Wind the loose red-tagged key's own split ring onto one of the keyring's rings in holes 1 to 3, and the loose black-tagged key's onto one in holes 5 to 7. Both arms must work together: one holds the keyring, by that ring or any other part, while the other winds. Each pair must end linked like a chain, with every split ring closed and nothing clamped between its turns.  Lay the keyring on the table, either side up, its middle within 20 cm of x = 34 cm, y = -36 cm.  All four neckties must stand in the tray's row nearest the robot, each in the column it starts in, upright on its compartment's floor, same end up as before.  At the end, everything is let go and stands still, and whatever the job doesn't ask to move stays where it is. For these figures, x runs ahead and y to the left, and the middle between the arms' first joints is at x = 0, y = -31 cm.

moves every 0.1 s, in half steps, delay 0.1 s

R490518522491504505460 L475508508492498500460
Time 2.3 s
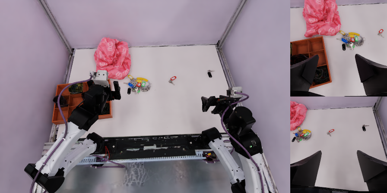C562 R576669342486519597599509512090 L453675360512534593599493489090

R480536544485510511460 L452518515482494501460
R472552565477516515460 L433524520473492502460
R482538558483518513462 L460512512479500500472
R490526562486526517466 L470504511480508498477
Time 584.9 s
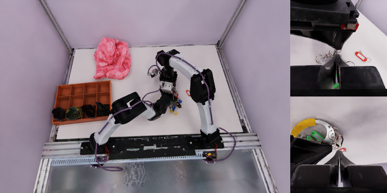C562 R542722388510599496530501596003 L542721384541507591588473462002

R509508501 L480510510499492511499
R509508501 L480510510499492511499
R509508501 L480510510499492511499
R509508501 L480510510499492511499
R509508501 L480510510499492511499
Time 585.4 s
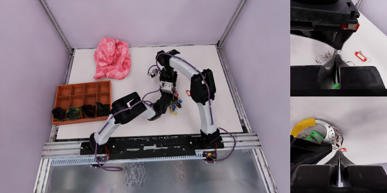C562 R542722388510599496530501596003 L542721384541507591588473462002

R509508501 L480510510499492511499
R509508501 L480510510499492511499
R509508501 L480510510499492511499
R509508501 L480510510499492511499
R509508501 L480510510499492511499
R509508501 L480510510499492511499
R509508501 L480510510499492511499
R509508501 L480510510499492511499
R509508501 L480510510499492511499
R509508501 L480510510499492511499
R507508502 L480510510499492511499
R507508502 L480510510499492511499
R509508501 L480510510499492511499
R507508502 L480510510499492511499
R507508502 L480510510499492511499
R507510502 L480510510499492511499
R507510502 L480510510499492511499
R507508502 L480510510499492511499
R507510502 L480510510499492511499
R507508502 L480510510499492511499
R507508502 L480510510499492511499
R507510502 L480510510499492511499
R507510502 L480510510499492511499
R507510502 L480510510499492511499
R507510502 L480510510499492511499
R507510502 L480510510499492511499
R507510502 L480510510499492511499
R507510502 L480510510499492511499
R507510502 L480510510499492511499
R507510502 L480510510499492511499
R507510502 L480510510499492511499
R507510502 L480510510499492511499
R507510502 L480510510499492511499
R505510503 L480510510499492511499
R505510503 L480510510499492511499
R505510503 L480510510499492511499
R505510503 L480510510499492511499
R505510503 L480510510499492511499
R505510503 L480510510499492511499
R505510503 L480510510499492511499
R505510503 L480510510499492511499
R505510503 L480510510499492511499
R505510503 L480510510499492511499
R505510503 L480510510499492511499
R505510503 L480510510499492511499
R505510503 L480510510499492511499
R505510503 L480510510499492511499
R505510503 L480510510499492511499
R505510503 L480510510499492511499
R505510503 L480510510499492511499
R504510501 L480510510499492511499
R504512499 L480510510499492511499
R503512497 L480510510499492511499
R503512497 L480510510499492511499
R503512495 L480510510499492511499
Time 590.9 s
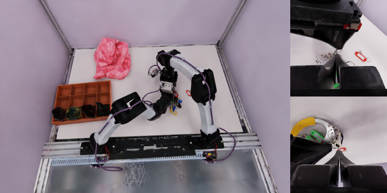C562 R543722387509600497530500595003 L542721384541507591588473462002

R502512493 L480510510499492511499
R502514493 L480510510499492511499
R501514491 L480510510499492511499
R501514489 L480510510499492511499
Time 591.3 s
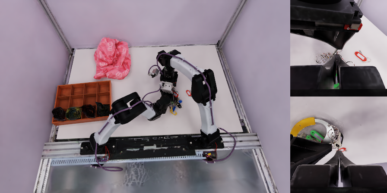C562 R543722387509600498530500595003 L542721384541507591588473462002

R499514490 L478510511499492511499
R499514490 L478510511499492511499
R499514490 L478510511499492511499
R499514490 L478510511499492511499
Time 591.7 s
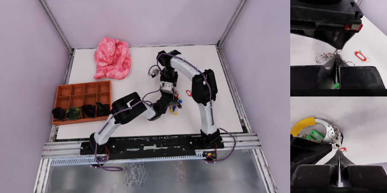C562 R543722387509600498530499595003 L542721384542507591588473462002

R499514490 L478510511499492511499
R499514490 L478510511499492511499
R499514490 L478510511499492511499
R499514490 L478510511499492511499
R499514490 L478510511499492511499
R499514490 L478510511499492511499
R499514490 L478510511499492511499
R499514490 L478510511499492511499
R499514490 L478510511499492511499
R499514490 L478510511499492511499
R499516490 L478510511499492511499
R499518490 L478510511499492511499
R499520490 L478510511499492511499
R499522490 L478510511499492511499
R501524489 L478510511499492511499
R499524490 L478510511499492511499
R499526490 L479508513501492510499
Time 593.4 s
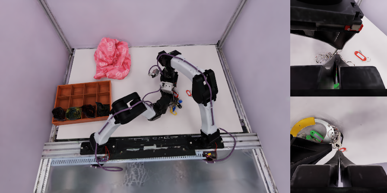C562 R543722387509600499530499595003 L542721383542507591588473462002

R501528491495502497498 L477508513501492510499
R501528491495502497498 L477508513501492510499
R501530491495502497498 L477508513501492510499
R501532491494502495498 L477508513500490508499
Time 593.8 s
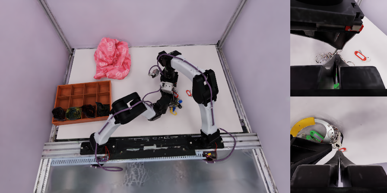C562 R543722387508600499530498595003 L542721383542507591588473461002

R501534491494502495498 L477508513500490508499
R501534491493502496498 L477508513500490508499
R501532491493502496498 L477508513500490508499
R500532492493502496498 L477506513500490508499
R500532492493502496498 L477506513500490508499
R500532492494502495498 L477506513500490508499
R500532492493502496498 L477506513500490508499
R500532492494502495498 L477506513500490508499
R500530492494502495498 L477506513500490508499
R500530492494502495498 L477506513500490508499
R500530492494502495498 L477506513500490508499
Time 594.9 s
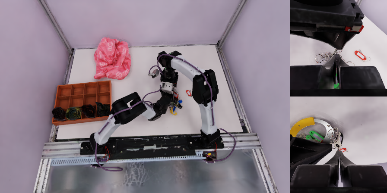C562 R543722387509600499530498595003 L542722383542508590588473461002

R500530492494502495498 L477506513500490508499
R500530494495502497498 L477506513500490508499
R500530492495502497498 L477506513500490508499
R500530494495502497498 L477506515500490508499
R500528494495502497498 L477504515500490508499
R500528494495502497498 L477504515500490508499
R500528494495502497498 L477504515500490508499
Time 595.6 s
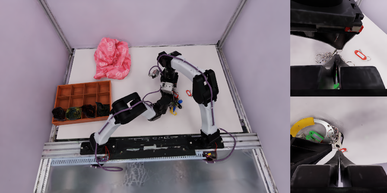C562 R544723387509600499530498595003 L542722383542508590588474461002

R500528494495502497498 L476504516500490508499
R500528494495502497498 L476504516502490508499
R498526494495502497498 L476504516502490508499
R500526494495502497498 L476504516502490508499
R500526494495502497498 L476504516502490508499
R500528494495502497498 L476502516502490508499
R498526494495502497498 L476502516502490508499
R498526494495502497498 L477502515504490513499
R500526494495502497498 L477502515506490521499
R500524494495502497498 L479500515509490529499
R498524494495502497498 L479500515511490534499
R498522494495502497498 L479500515512490538499
R498520494493502498498 L479498515512488540499
